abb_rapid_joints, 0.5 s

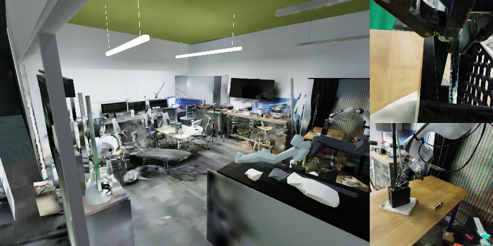R joints -5 23 5 -111 56 132 -127, 651 115 154, 18 64 -75, 98 -13 12, 10. Camera -24 4896 1231, 71 -66 -25, -68 -73 0
MoveAbsJ [-4.7,23.4,4.5,-111.3,55.9,132.3,-127.1], vmax, fine, tool0;
g_MoveTo 10.1;

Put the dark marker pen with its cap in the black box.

MoveAbsJ [-4.7,23.2,4.5,-111.4,55.9,132.3,-127.1], vmax, fine, tool0;
g_MoveTo 26.1;
